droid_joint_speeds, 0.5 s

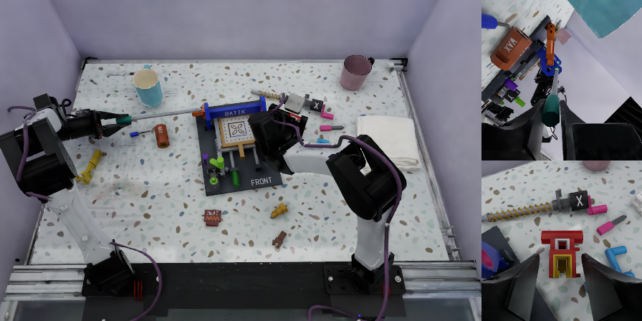R joints 38 111 60 16 62 32, 431 -140 86, 85 -45 -28, -47 -89 0, 57. L joints 27 123 83 -40 69 -52, 421 335 116, 49 -80 -35, 70 11 71, 18. Camera -168 10 949, 48 0 -88, -1 -100 0

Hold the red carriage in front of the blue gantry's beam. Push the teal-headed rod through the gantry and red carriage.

[0.00, 0.00, 0.00, 0.00, 0.00, 0.00, 0.99, 0.00, 0.00, 0.00, 0.00, 0.00, 0.00, 1.00]
